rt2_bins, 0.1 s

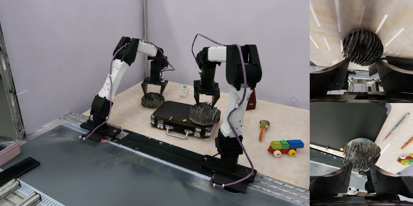R 215 -128 154, 25 10 -96, 38 -92 0, 59. L 395 239 57, -2 1 -100, 27 -96 -1, 84. Camera -836 -459 670, 79 44 -42, 49 -87 0

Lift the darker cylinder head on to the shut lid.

0 127 121 128 128 128 126 206 128 128 128 128 128 128 26
